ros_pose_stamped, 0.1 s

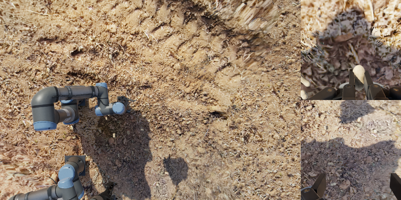R 379 -329 456, 47 3 -88, 1 -100 -2, 87. L 386 164 103, -1 -9 -100, 98 -19 1, 15. Camera 562 250 1991, 2 0 -100, 100 0 2
right_pose: {position: {x: 0.3795, y: -0.3290, z: 0.4555}, orientation: {x: -0.971, y: -0.001, z: -0.240, w: 0.013}}
right_gripper: {position: 0.0871}
left_pose: {position: {x: 0.3859, y: 0.1644, z: 0.1028}, orientation: {x: 0.769, y: 0.637, z: -0.033, w: 0.035}}
left_gripper: {position: 0.0147}

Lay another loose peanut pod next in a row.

right_pose: {position: {x: 0.3795, y: -0.3291, z: 0.4556}, orientation: {x: -0.971, y: -0.001, z: -0.240, w: 0.013}}
right_gripper: {position: 0.0872}
left_pose: {position: {x: 0.4657, y: 0.1577, z: 0.1134}, orientation: {x: 0.756, y: 0.653, z: -0.025, w: 0.025}}
left_gripper: {position: 0.0149}
